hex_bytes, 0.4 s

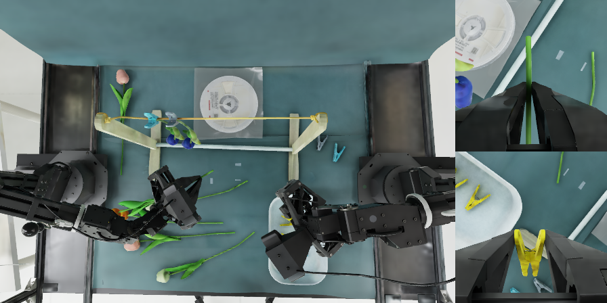R 108 685 -64, -30 95 -3, -57 -16 80, 22. L -103 780 8, 56 65 51, 52 21 -83, 3. Camera 975, -3 99 10, 100 3 0

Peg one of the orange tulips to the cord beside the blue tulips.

9F9B4D4E06B2B73A1CB80AD4784711B2ABD0712FFF
